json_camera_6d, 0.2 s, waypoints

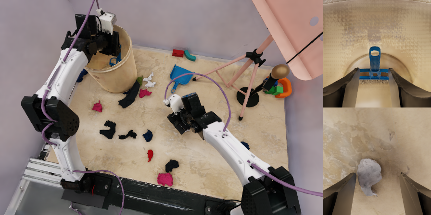R 97 65 731, -31 -3 95, 71 -67 21, 65. L -223 -283 730, 28 -46 84, 93 33 -13, 42. Camera 751, 0 -33 -94
{"right": {"position": [0.097, 0.065, 0.731], "rotation": [-0.631, -0.739, -0.235, 0.710, -0.673, 0.210], "gripper": 0.065}, "left": {"position": [-0.223, -0.283, 0.730], "rotation": [0.219, -0.822, -0.526, 0.935, 0.331, -0.128], "gripper": 0.042}}

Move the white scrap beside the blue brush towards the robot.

{"right": {"position": [0.093, 0.078, 0.745], "rotation": [-0.646, -0.731, -0.221, 0.693, -0.683, 0.233], "gripper": 0.066}, "left": {"position": [-0.233, -0.249, 0.676], "rotation": [0.216, -0.822, -0.526, 0.935, 0.329, -0.130], "gripper": 0.042}}
